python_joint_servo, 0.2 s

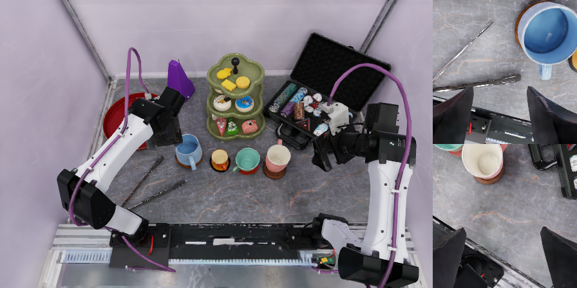R joints -12 59 75 -77 -28 -39, 201 -284 261, 52 37 -77, 58 -82 -1, 87. L joints -28 85 82 -73 -21 -39, 265 210 197, 37 19 -91, 26 -96 -10, 60. Camera -163 5 954, 49 4 -87, 2 -100 -3
right.servo_j([-0.215, 1.024, 1.316, -1.348, -0.494, -0.683])
right.gripper.move(0.087)
left.servo_j([-0.493, 1.477, 1.433, -1.269, -0.361, -0.682])
left.gripper.move(0.060)

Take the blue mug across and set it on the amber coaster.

finish()
